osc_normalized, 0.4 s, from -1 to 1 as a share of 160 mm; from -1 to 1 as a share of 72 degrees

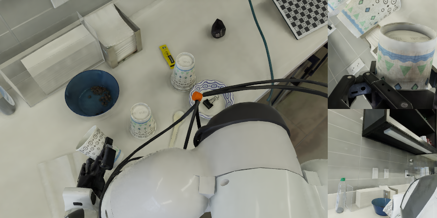R 492 191 95, 69 -68 -26, 31 60 -74, 73. Camera 165 233 882, 34 -29 -89, -64 -77 0

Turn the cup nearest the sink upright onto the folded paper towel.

[-0.110, 0.202, 0.026, 0.144, -0.118, 0.144, -0.64]
